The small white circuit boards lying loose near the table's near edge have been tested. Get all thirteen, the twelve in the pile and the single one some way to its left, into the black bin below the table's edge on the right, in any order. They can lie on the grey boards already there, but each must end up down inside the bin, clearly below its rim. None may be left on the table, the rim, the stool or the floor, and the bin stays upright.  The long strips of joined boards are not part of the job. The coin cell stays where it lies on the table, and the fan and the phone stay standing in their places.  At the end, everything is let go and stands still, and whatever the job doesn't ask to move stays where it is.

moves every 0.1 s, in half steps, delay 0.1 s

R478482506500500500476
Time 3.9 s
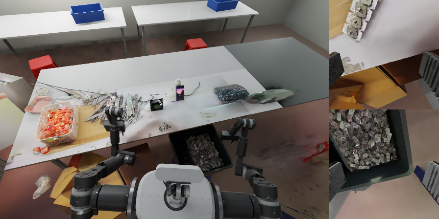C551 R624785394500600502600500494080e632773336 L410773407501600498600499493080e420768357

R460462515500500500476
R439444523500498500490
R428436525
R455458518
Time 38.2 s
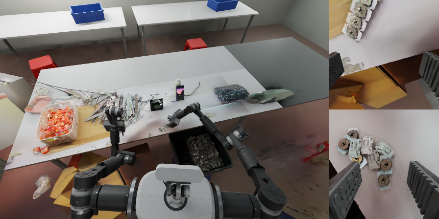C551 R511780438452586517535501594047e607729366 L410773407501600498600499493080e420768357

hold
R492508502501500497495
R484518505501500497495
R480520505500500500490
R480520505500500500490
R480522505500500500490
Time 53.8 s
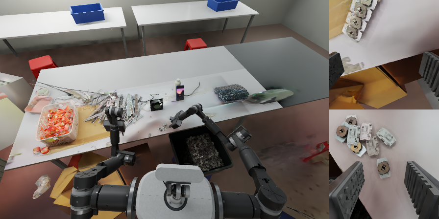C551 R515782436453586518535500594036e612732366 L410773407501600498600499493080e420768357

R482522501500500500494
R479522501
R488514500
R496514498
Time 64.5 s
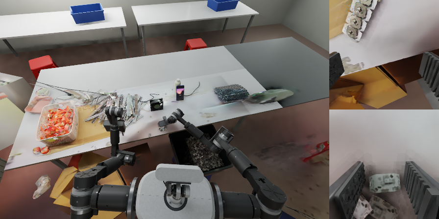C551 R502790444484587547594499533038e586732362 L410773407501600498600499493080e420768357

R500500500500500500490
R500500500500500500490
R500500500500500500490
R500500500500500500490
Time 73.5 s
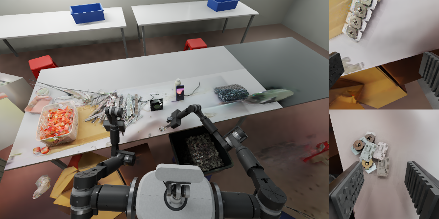C551 R507782435442581506510500599037e605732366 L410773407501600498600499493080e420768357

R480522498500500500493
R482522497
R489514497
R496514498
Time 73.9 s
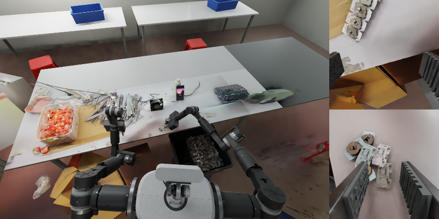C551 R504786435442581506510500599031e602733365 L410773407501600498600499493080e420768357

R500518500
R500518500
R499512498
R499506498500500500495
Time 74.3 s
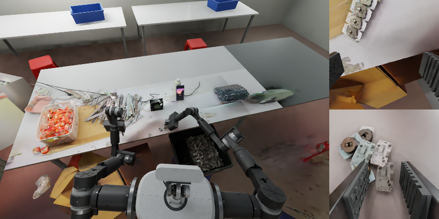C551 R504789435441581506510500599031e601734365 L410773407501600498600499493080e420768357

R500502500500500500495
R500502500500500500490
R500502500500498500490
R502502499500498500490
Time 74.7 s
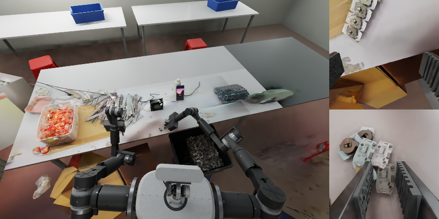C551 R503789435441581506510500600020e601734364 L410773407501600498600499493080e420768357

R500500500500500500490
R500500500500500500492
R500500500500500500492
R500500500500500500495
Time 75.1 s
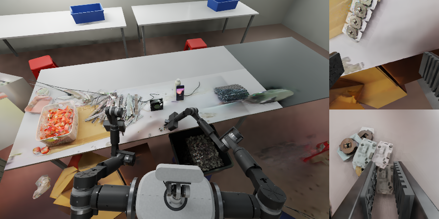C551 R503789435441581506510500600017e601734364 L410773407501600498600499493080e420768357

R500500500500500500505
R500490500
R500480500
R513468499
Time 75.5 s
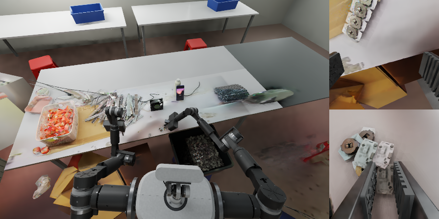C551 R503788435441581505509500600017e602734365 L410773407501600498600499493080e420768357

R525460499
R550454498
R566450497
R548472502
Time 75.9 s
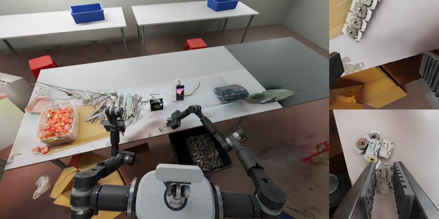C551 R512779433441581505509500600017e608732365 L410773407501600498600499493080e420768357

R516492504
hold
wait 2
R507500500499504498500e506500499
R531502500498510497500e526506496
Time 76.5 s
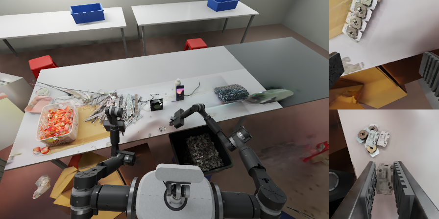C551 R514777434442581506511500599017e615732365 L410773407501600498600499493080e420768357

R558506500497516495500e551512492
R588512498496524493500e575516485
R610514492497530490500e596520477
R621514480497532490500e605518469
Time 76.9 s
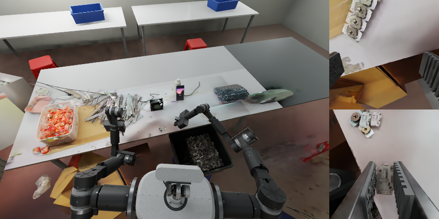C551 R530779433447584513528502596017e627735362 L410773407501600498600499493080e420768357

R628518472495534489500e610516461
R629518462497536488500e610512454
R618516456498534489500e604508451
R608516451498530492500e594504450
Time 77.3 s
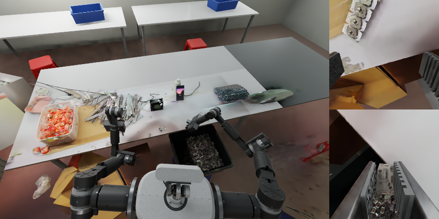C551 R555782425459588523553502585017e648737354 L410773407501600498600499493080e420768357

R590514455499526494500e580500454
R569510463501518495500e560496464
R541506475500510496500e535498477
R518504491e514500492
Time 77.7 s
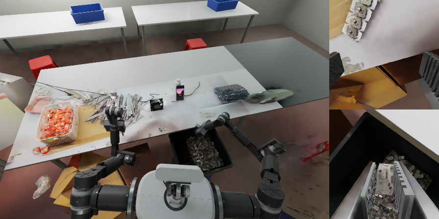C551 R570784418466590528565500576017e661737347 L410773407501600498600499493080e420768357

R504500500
hold
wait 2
R509540495497504499500e504514491
R534642482490514495500e508542467
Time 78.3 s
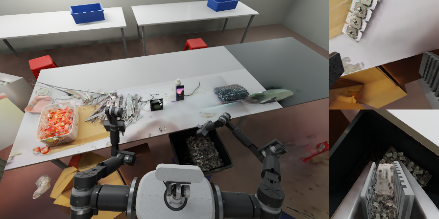C551 R570786417467590529566500575017e662740344 L410773407501600498600499493080e420768357

R564748447483522487500e511570444
R587800405479522480500e513582429
R555686425485512486500e507550454
R548646422487506489500e507538461
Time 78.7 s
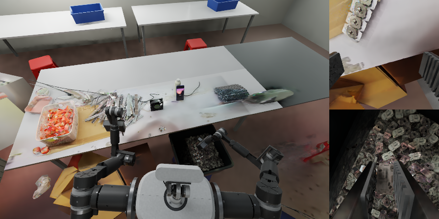C551 R585835404480596521576501565017e664751335 L410773407501600498600499493080e420768357

R546630430492506491500e508532463
R526574449494502494500e505518478
R504516488
hold
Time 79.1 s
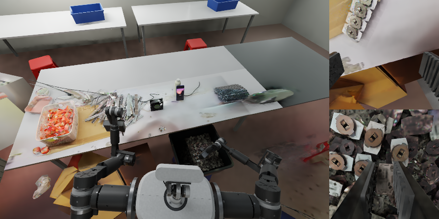C551 R590851396484597519577500564017e665755330 L410773407501600498600499493080e420768357

hold
hold
R500500500500500500514
R500500500500500500512
hold
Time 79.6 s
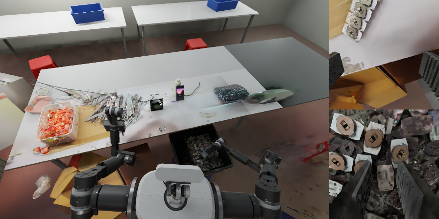C551 R590851396484597519577500564030e665755330 L410773407501600498600499493080e420768357

hold
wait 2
R494474501
R489450502500502500500
R458436512505510501529
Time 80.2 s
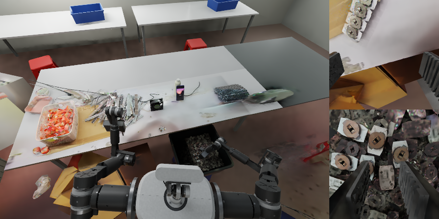C551 R588846396484597519577500563029e664755332 L410773407501600498600499493080e420768357

R431434518509514504529
R414434520509514504514
R409434520509516504500
R402430520510514505500
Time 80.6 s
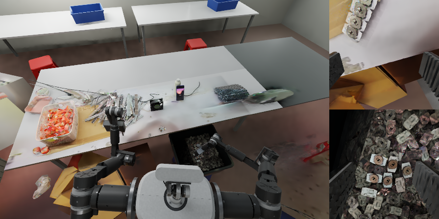C551 R574833399486595527585498552058e658754337 L410773407501600498600499493080e420768357

R406434519510514505500
R405434520509516504500
R403432517509516504500
R401432518510514505500
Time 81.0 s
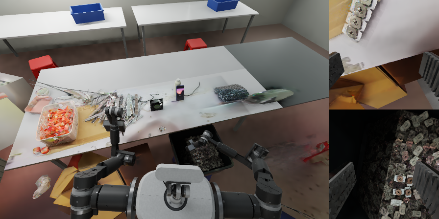C551 R556819404488593535592497540058e644755345 L410773407501600498600499493080e420768357

R402432520510514505500
R404432519510514505500
R404432516509516504500
R402432515509516504500
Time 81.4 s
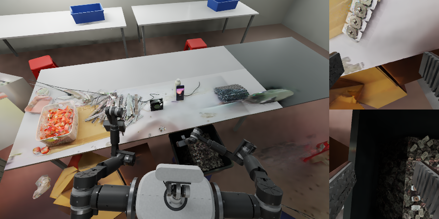C551 R537805408491590543596496527058e625753352 L410773407501600498600499493080e420768357

R400430516510514505500
R405432520510514505500
R407432524509516504500
R409430534509516504500
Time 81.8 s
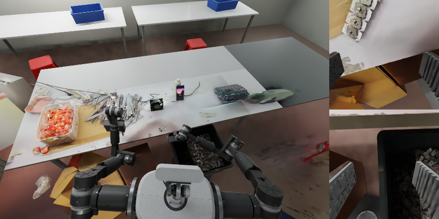C551 R519792413495586550599497514058e605748357 L410773407501600498600499493080e420768357

R414434543509514504500
R422436549509514504500
R426438556509514504500
R442450547507512503500
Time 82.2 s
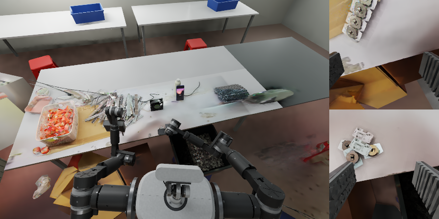C551 R503779424499582557600499503058e586739359 L410773407501600498600499493080e420768357

R453458538504510502500
R475478517
R490490503
Re503492505
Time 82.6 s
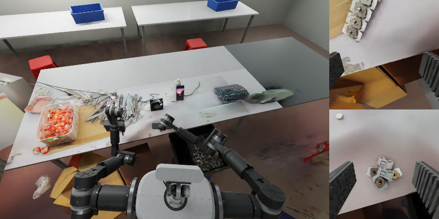C551 R497773429501581558600500499058e576733359 L410773407501600498600499493080e420768357

hold
hold
hold
hold
